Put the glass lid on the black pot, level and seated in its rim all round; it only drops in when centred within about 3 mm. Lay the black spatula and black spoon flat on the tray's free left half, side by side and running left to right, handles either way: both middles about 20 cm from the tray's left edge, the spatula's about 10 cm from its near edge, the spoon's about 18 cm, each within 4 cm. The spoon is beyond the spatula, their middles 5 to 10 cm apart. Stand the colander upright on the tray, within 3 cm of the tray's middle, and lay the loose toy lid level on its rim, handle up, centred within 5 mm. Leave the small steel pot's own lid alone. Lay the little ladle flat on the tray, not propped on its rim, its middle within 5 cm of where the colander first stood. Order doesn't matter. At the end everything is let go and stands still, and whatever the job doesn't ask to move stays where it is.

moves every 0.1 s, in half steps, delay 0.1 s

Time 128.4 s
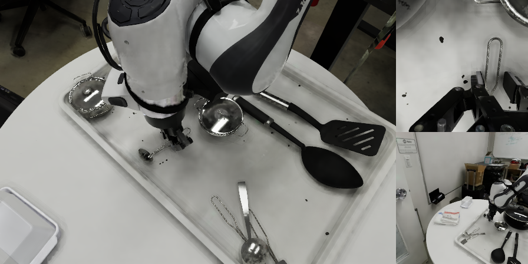C563 R485633312501600500561499420030e557493368

R502500504500500500471
R504502504502500500481
R504502506502500500484
R504502506502500500484
R508490501502500500484
R510478495
R511468485500512500490
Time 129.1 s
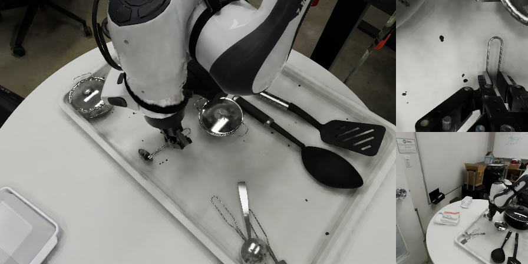C563 R484632311501600500561500421015e558493368

R512456475500524498490
R512454467500548498490
R513456465500566498490
R516464467502578496490
R518472467502584496490
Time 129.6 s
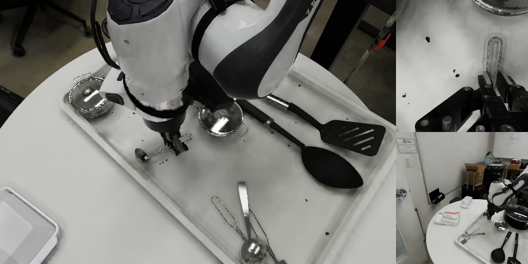C563 R485629307499600499544499410015e560492365

R518476467502588494490
R515478465502588494490
R515480461502588494490
R513482457502588496490
R512492451502590496490
